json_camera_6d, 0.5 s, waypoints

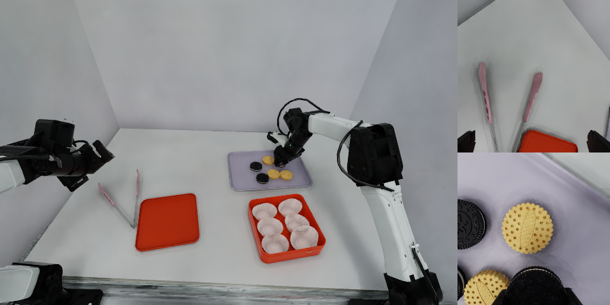R 210 36 912, -23 57 79, 80 -36 49, 46. L -390 42 678, 1 10 99, 75 -66 6, 96. Camera 655, 1 -76 -64
{"right": {"position": [0.210, 0.036, 0.912], "rotation": [-0.561, -0.740, 0.370, 0.797, -0.361, 0.485], "gripper": 0.046}, "left": {"position": [-0.390, 0.042, 0.678], "rotation": [-0.662, -0.744, 0.085, 0.749, -0.660, 0.058], "gripper": 0.096}}

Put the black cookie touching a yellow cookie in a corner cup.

{"right": {"position": [0.142, 0.090, 0.732], "rotation": [-0.316, -0.837, 0.446, 0.939, -0.210, 0.271], "gripper": 0.030}, "left": {"position": [-0.390, 0.042, 0.678], "rotation": [-0.662, -0.744, 0.085, 0.749, -0.660, 0.058], "gripper": 0.096}}
